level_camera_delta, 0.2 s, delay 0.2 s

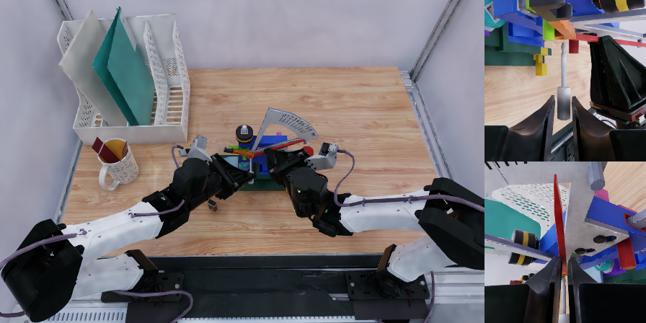R 67 744 492, -22 12 97, 49 87 0, 6. L 4 766 437, 62 35 70, 50 -87 0, 13. Camera 920, -1 85 53, 100 1 0

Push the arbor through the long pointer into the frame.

R501500501500500500494 L500502502499500501487
